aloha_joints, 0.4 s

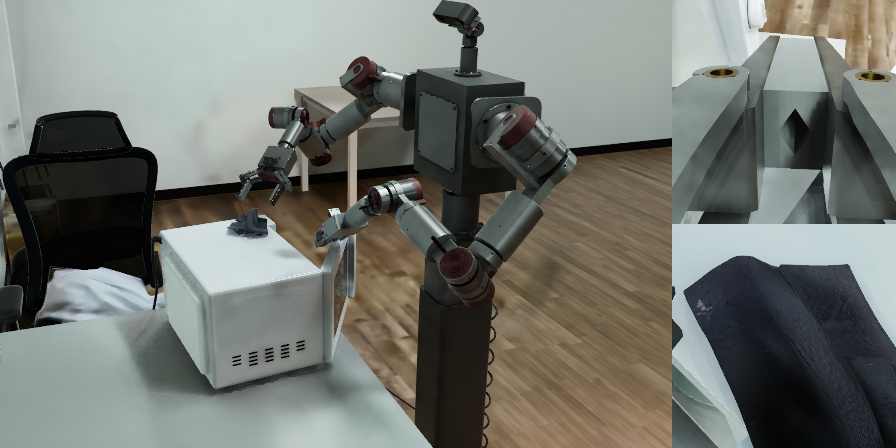R joints 125 -52 -97 -110 61 70 -4, 474 -168 328, 59 65 -47, 74 -67 1, 82. L joints 45 74 -34 -103 -51 52 3, 341 -15 252, 10 -82 -57, -99 -12 -1, 0. Camera 941 1739 977, -32 -88 -34, -94 34 0
[0.793, 1.294, -0.587, -1.791, -0.885, 0.908, 0.053, 0.00, 2.180, -0.915, -1.689, -1.911, 1.060, 1.213, -0.077, 0.99]

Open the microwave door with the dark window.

[0.799, 1.244, -0.590, -1.829, -0.991, 0.906, 0.146, 0.00, 2.211, -0.889, -1.707, -1.808, 1.190, 1.200, -0.214, 1.00]
